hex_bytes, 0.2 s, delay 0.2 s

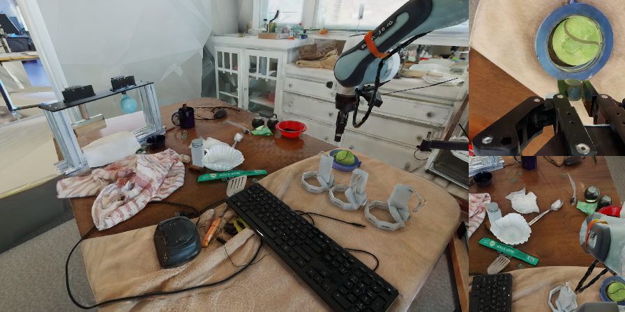R 382 406 810, 0 100 0, -40 0 -92, 18. Camera 522, -1 51 86, 100 2 0

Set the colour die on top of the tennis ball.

805800800800800800FEA
